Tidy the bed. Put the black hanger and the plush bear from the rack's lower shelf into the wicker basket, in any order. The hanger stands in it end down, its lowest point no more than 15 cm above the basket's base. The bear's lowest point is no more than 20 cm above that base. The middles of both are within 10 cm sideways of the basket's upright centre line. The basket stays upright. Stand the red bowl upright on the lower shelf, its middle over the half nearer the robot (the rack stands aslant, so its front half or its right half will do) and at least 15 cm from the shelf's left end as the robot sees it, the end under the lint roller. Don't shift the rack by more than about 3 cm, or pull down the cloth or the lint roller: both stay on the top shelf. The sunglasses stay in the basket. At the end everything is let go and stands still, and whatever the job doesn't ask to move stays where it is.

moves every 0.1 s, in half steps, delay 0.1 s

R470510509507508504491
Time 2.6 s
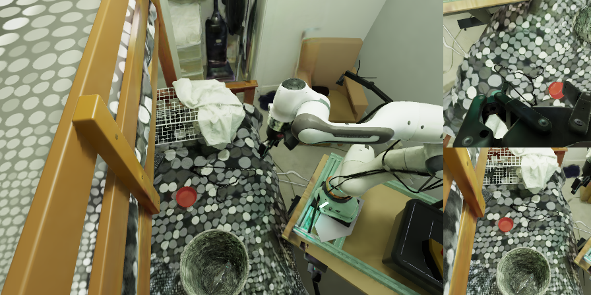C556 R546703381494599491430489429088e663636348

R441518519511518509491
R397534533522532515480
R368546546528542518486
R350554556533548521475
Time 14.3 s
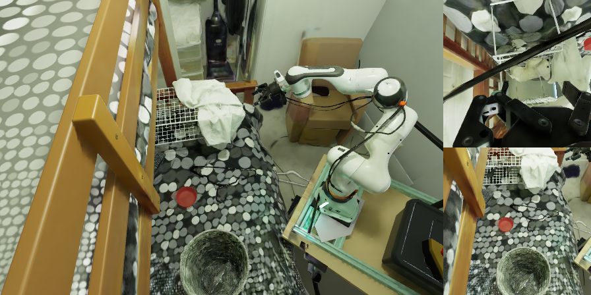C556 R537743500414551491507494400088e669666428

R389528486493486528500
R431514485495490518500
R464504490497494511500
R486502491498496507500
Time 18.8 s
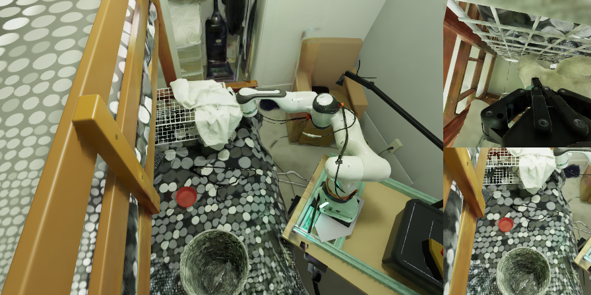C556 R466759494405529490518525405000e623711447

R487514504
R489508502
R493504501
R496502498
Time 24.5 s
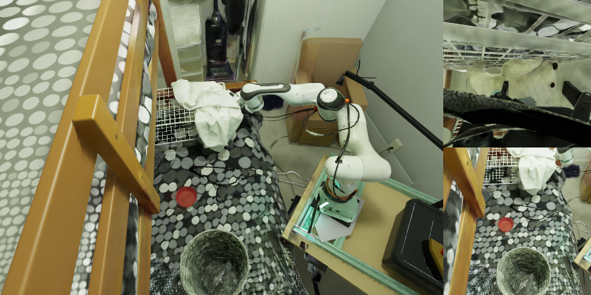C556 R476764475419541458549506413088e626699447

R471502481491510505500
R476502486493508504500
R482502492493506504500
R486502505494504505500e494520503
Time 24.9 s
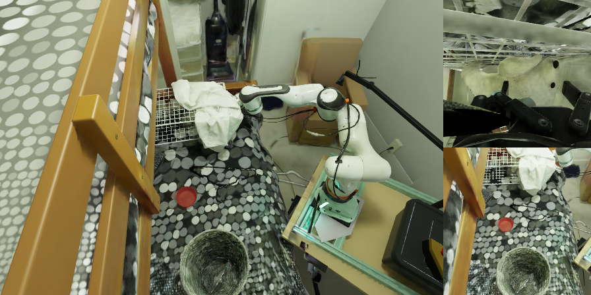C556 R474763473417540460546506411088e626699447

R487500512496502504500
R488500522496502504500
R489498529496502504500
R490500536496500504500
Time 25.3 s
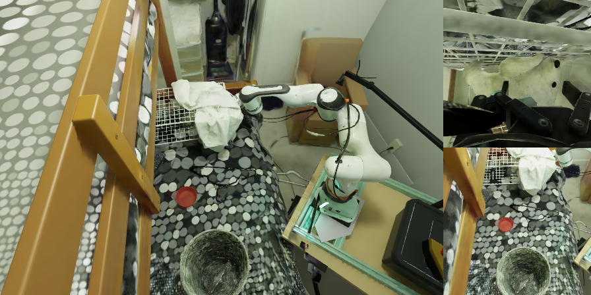C556 R474763474417540461545506411088e626699447

R490500536496500504500
R489504527494498503500
R487508518494498503500
R486510508494498503500
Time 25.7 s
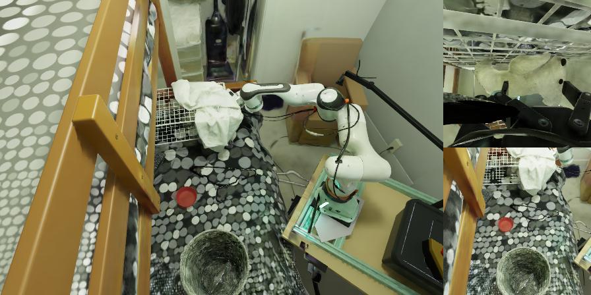C556 R475762478416539461544506411088e626699447

R483512505
R484512504
R484510504
R487508507
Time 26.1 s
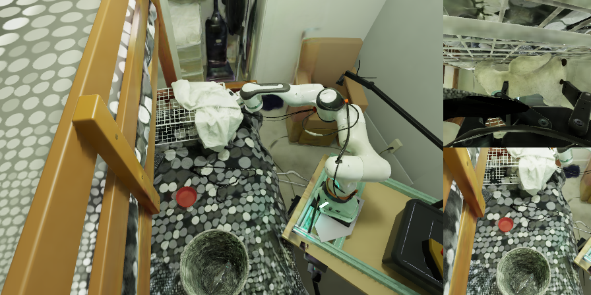C556 R474762478417538460545505411088e626700447

R491506508
R497504508
R501502507
R503500506
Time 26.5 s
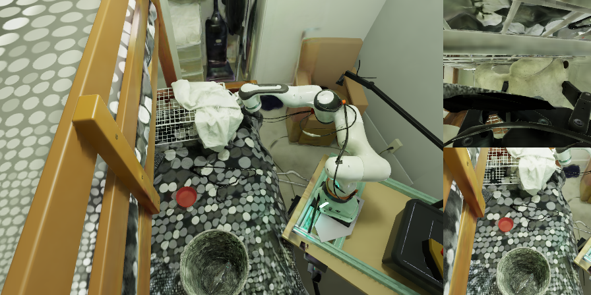C556 R473763479416537460545504411088e624703447

hold
hold
R502500496
R502500496
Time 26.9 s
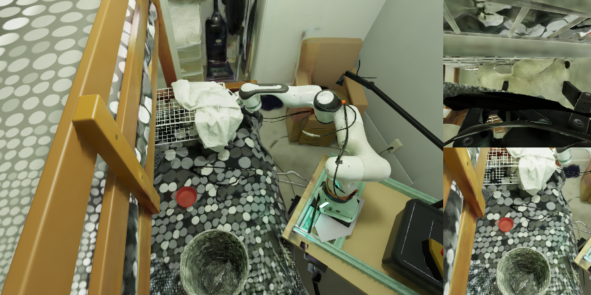C556 R473763480416537460545504411088e624703447

R502500496
R503500497
R504500499
R504500499
R504500499
R504500499
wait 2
R503498497
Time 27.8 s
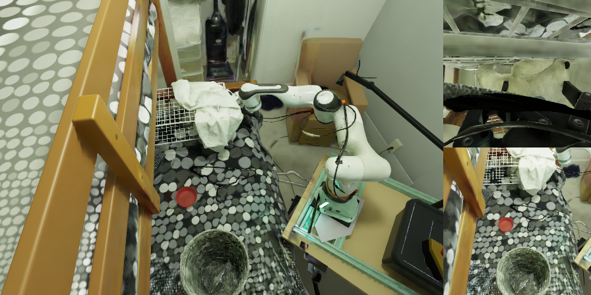C556 R473763479416537460545504411088e624703447

R502500496
R502500496
hold
hold
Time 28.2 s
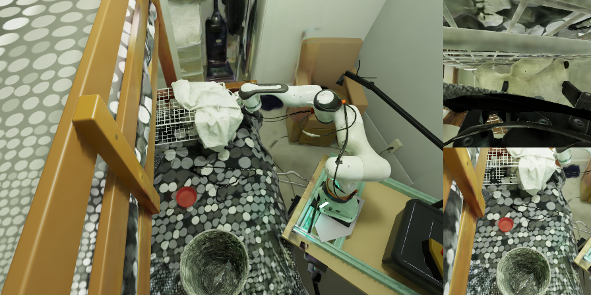C556 R473763479417537460545505411088e624702447

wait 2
R508500500
R514500498497504500500
R513500488497506500500
R508500476494508500500
R494496470493510501500
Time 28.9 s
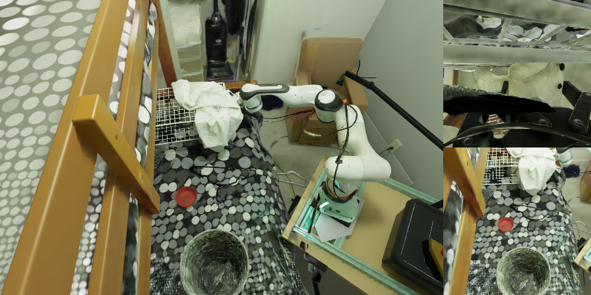C556 R475764478417538460545504411088e625702447

R481490468490512501500
R477486475489514502500
R478482485488514505500
R482482492488516505500
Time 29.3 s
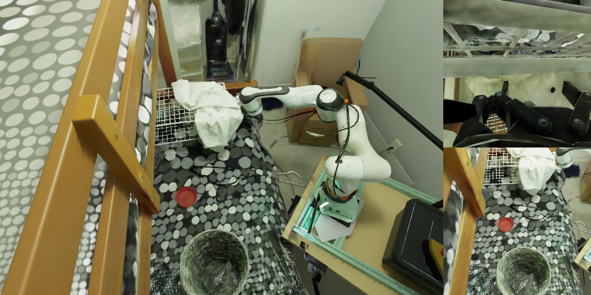C556 R474765474416538462542502409088e626701447

R486480497488518505500
R487480498487518507500
R489480497486516508500
R490482498486516508500
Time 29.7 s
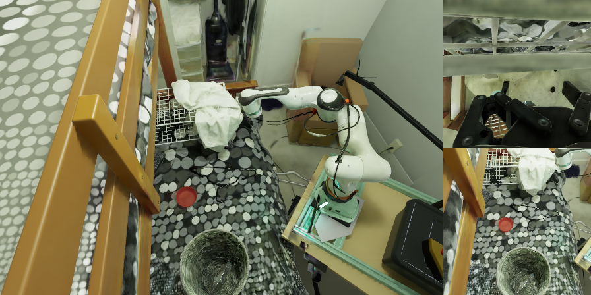C556 R472765473413537466537501407088e627701447

R489482500484516509500
R486484500484516509500
R486484500484514509500
R484484501484514509500
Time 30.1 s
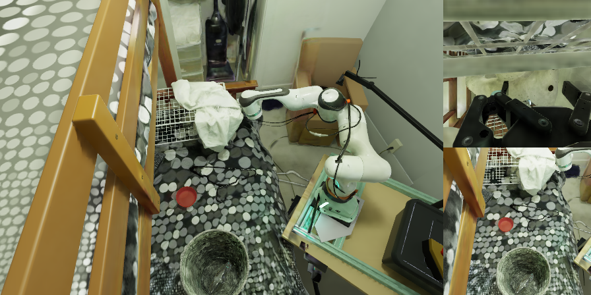C556 R472765472412535469532498405088e628701448

R484484501484514512500
R486484502485512511500
R487486504487510509500
R490486507490508510500
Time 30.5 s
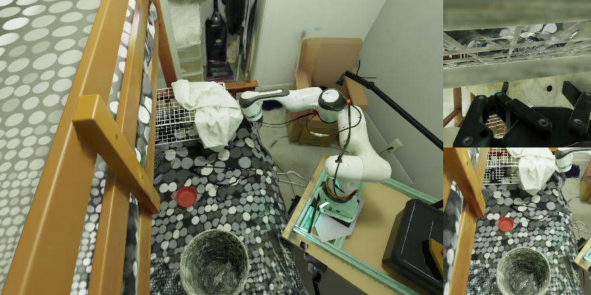C556 R471764471410534471529496405088e629702448

R490484507491508508500
R490484507491508508460
R491488505493506507460
R494494503494504505460
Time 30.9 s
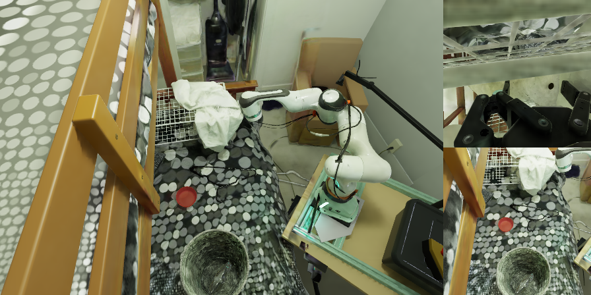C556 R471763472409531472527494404080e629704448

R496498501497502503460
R499500501499502501460
R499502501500500500460
R500502500501500499460
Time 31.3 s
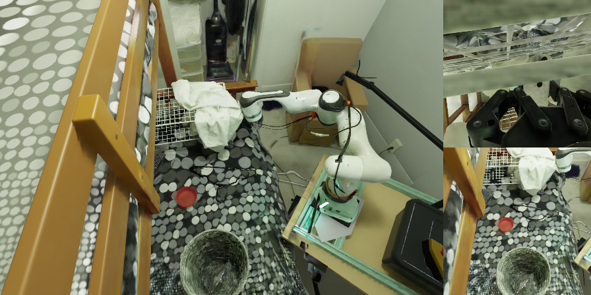C556 R470762472408528473526492404043e630706448

R500502500501498499460
R500502500501498499460
R500502500501498499460
hold
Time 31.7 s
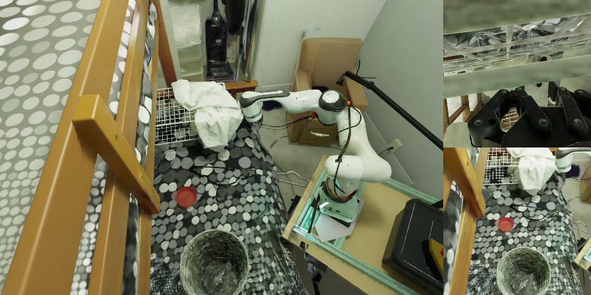C556 R470762472408528473526492404041e630706448

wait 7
R508494512503494500490
R515486525501490501490
R528474545503482503490
R539464559503478503490
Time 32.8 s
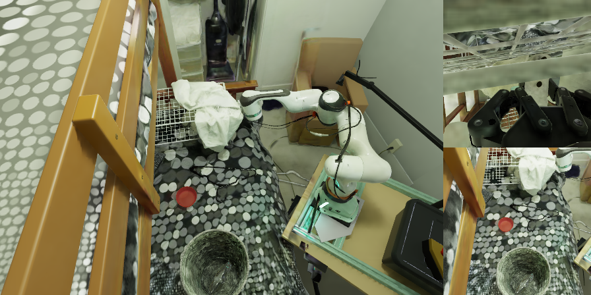C556 R471762473409528470529492405041e630706448

R554460564504476504490
R566462559506476503490
R576470546506478503490
R584478534506480500490
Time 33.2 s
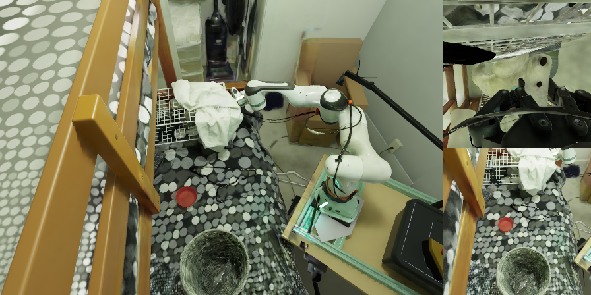C556 R478755482412525460540495409041e632703448

R598484529507480502490
R612488526508478500490
R625494528510478502490
R633498529511480500490
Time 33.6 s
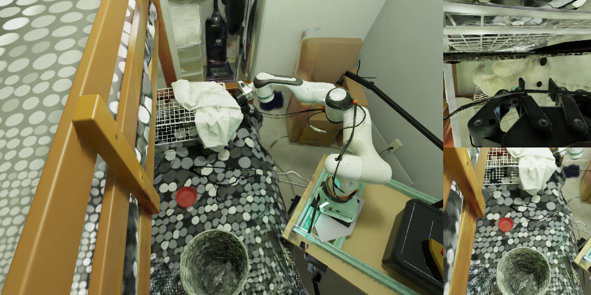C556 R492751487416525451550498413041e639702448

R637506520513484499490
R637512512513486499490
R639512493514492498490e611482481
R641512475514498495490e630472469
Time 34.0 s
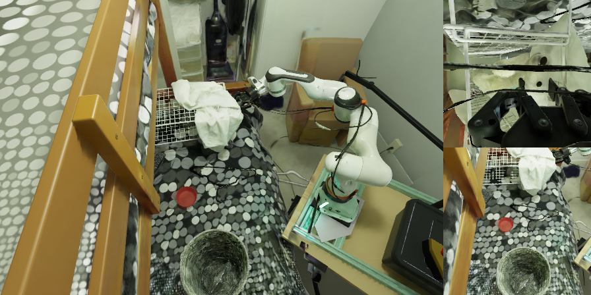C556 R512751492420526446556503417041e650700447

R654498457513510491490
R665480448512518486490
R671458452513526479490
R676446456515528469490
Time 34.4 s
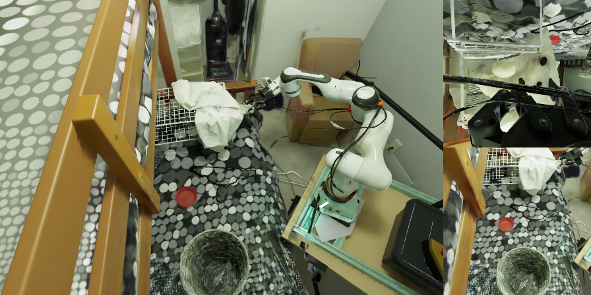C556 R535751491419531451553505415041e668694441

R670434462514530459490
R664428467513530452490
R634426441512526448490e555338339
R608428416513524447490e530342327
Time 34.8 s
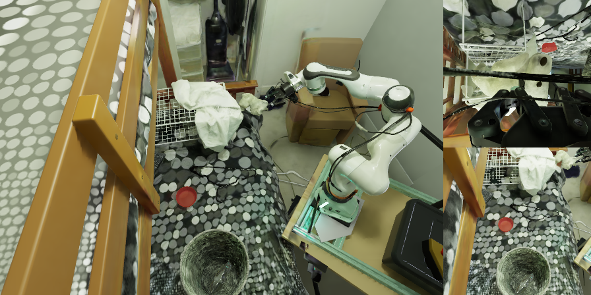C556 R561739489418544463542503409041e686676423

R568436374513520450490
R544446344513518450490
R530456330514518451490
R526460328514518454490
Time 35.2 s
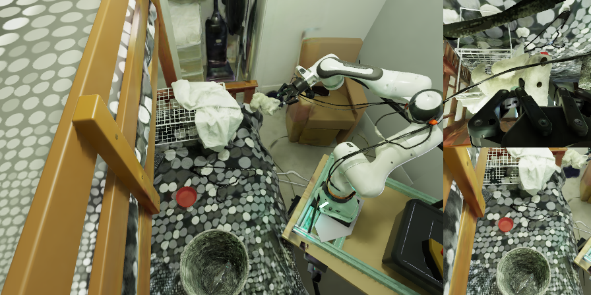C556 R571724473427562471536499407041e690657399

R523460331517518457490
R520454337517518462490
R513448335515516467490
R507442329517512471490
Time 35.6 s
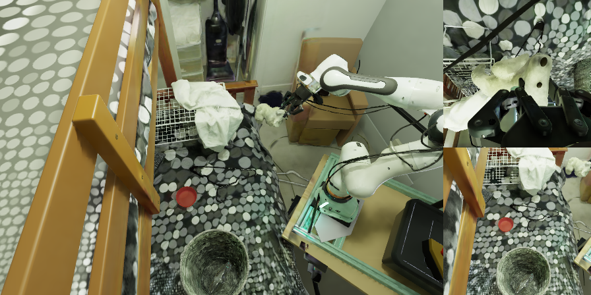C556 R572717448442579478531496405042e689647374

R497444327515510475490
R489448327515508478490
R478462329515506481490
R467470333513506482490
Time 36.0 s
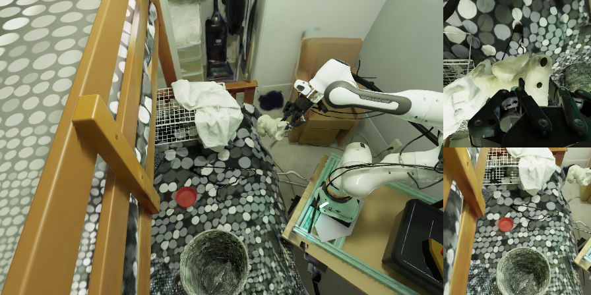C556 R569710421455587481530495405042e693650360

R453482336509504486490
R439488335506502489490
R431494338503500489490
R426498342503498489490
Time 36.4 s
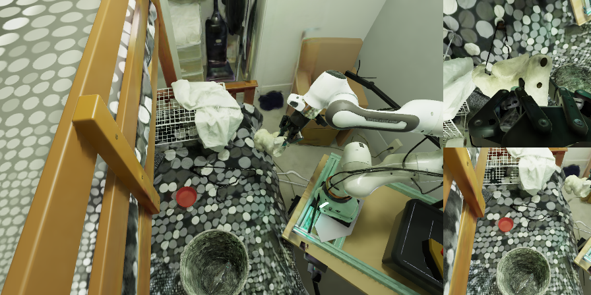C556 R561707396464592483532495405042e694651357

R419500346502498490490
R410498351502498490490
R402494354502500490490
R396492354502498490490
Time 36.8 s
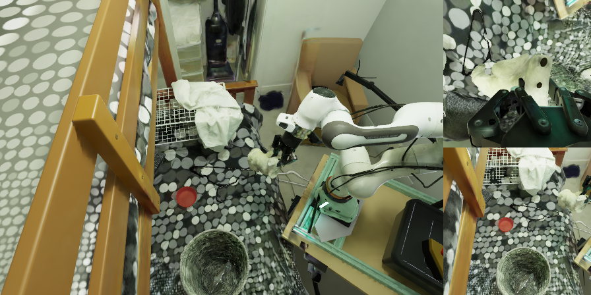C556 R552708370472594480536491407042e689646362

R393492353502498490490
R390492351502498490490e367434490
R389494349502498490490e358440482
R388494348502498490490
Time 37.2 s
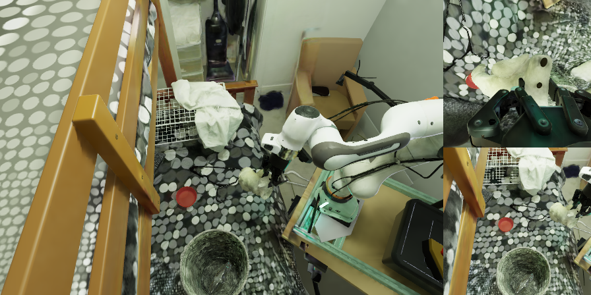C556 R540708347480596479540488409042e673637365

R388494345502498490490
R385492342499498490490
R385490339499498490490
R385490339499498490490
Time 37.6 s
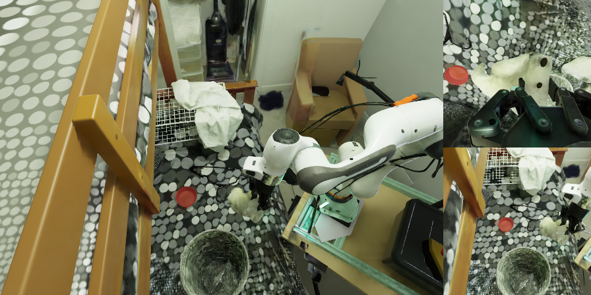C556 R527709323488597478543485411042e652631362

R387492340499496490490
R386492343502496490490
R389490343503496489490
R389488343502496487490
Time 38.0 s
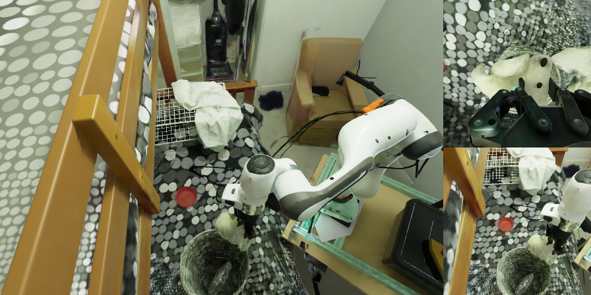C556 R514710299495597476545481413042e628631360

R393486351500496489490
R396486359499498490490
R409484385500500492490
R421482407
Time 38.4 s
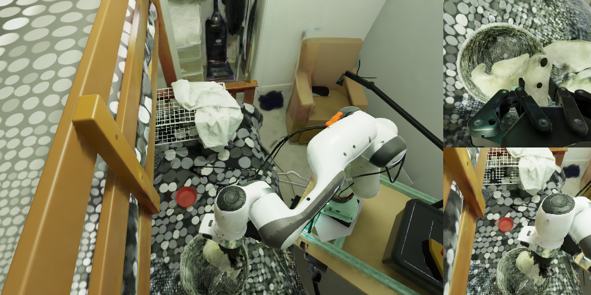C556 R503711277503597476548477415042e605638356

R443478441
R459474470
R473470489501504504490
R483468499503504506490
